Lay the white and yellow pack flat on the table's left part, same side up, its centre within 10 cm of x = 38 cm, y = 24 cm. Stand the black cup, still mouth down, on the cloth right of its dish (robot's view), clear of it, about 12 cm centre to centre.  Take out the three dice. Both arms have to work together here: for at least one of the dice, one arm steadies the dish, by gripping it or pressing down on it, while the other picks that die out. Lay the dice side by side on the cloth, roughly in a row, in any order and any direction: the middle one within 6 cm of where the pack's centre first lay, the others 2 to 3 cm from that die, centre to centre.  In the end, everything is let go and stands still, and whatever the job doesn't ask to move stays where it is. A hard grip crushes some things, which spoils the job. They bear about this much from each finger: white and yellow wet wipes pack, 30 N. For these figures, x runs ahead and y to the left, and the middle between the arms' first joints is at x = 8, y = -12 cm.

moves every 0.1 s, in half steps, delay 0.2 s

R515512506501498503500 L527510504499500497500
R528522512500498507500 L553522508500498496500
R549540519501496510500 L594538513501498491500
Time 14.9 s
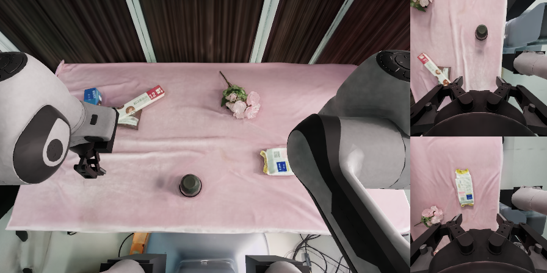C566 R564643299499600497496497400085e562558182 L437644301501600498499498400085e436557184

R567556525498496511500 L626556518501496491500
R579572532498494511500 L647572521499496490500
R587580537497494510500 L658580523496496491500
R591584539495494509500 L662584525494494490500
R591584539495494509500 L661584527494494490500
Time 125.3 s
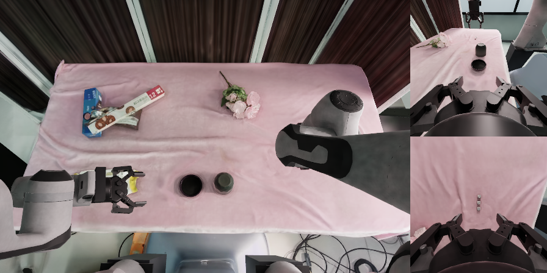C566 R578692320501600500503500400084e566552236 L452693290582555514517500401085e429552234

R506492474
R509496477
R509494480
R507492483
R503490488
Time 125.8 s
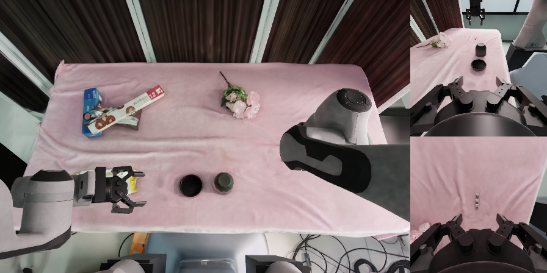C566 R578689318500600500503500400084e569551229 L452693290582555514517500401085e429552234

R501490491
R499492495
R498496499
hold
hold
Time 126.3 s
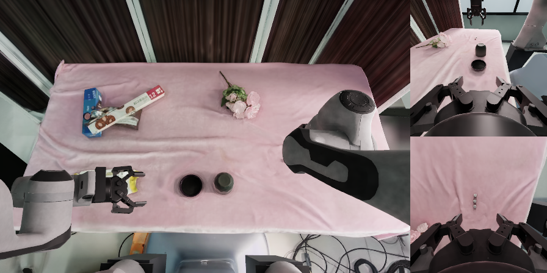C566 R578687316500600500504500400084e569551226 L452693290583555514517500401085e429552234

hold
hold
hold
hold
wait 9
R500500504
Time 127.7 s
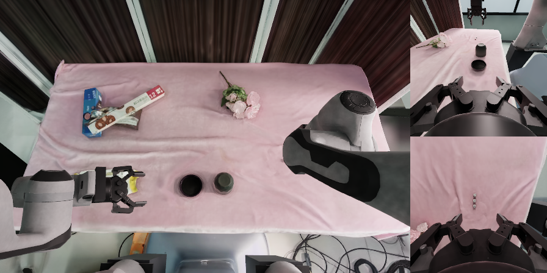C566 R578688316500600500504500400084e570551226 L452693290583555514517500401085e429552234

R500498504
R500498504
R500498504
hold
hold
hold
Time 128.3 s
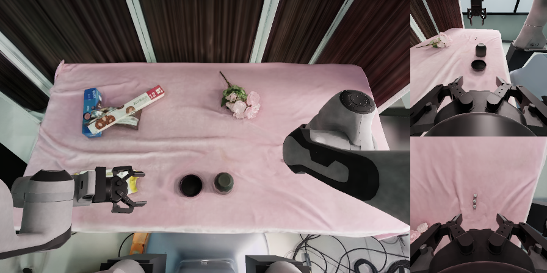C566 R578687316500600500504500400084e570551226 L452693290583555514517500401085e429552234

hold
hold
hold
hold
hold
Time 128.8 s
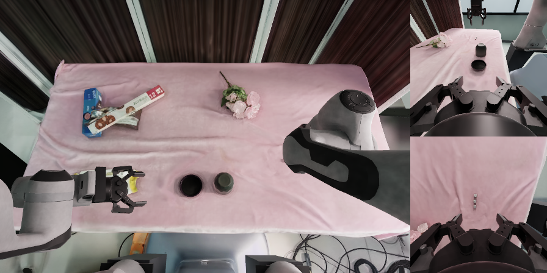C566 R578688316500600500504500400084e569551226 L452693290583555514517500401085e429552234

hold
hold
hold
hold
hold
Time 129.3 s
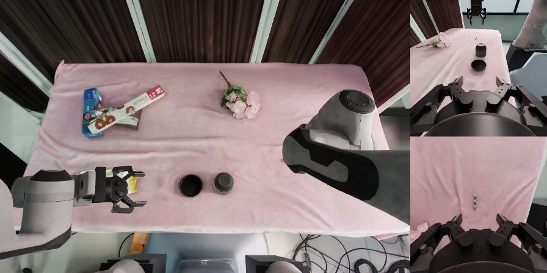C566 R578688316500600500504500400084e569551226 L452693290583555514517500401085e429552234

hold
hold
hold
hold
hold
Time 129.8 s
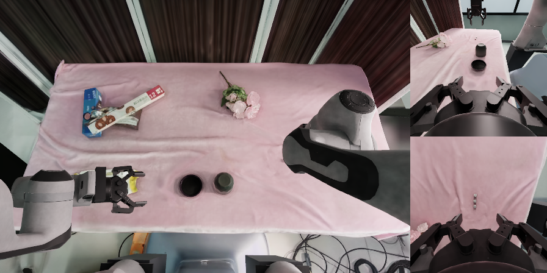C566 R578688316500600500504500400084e569551226 L452693290583555514517500401085e429552234

done
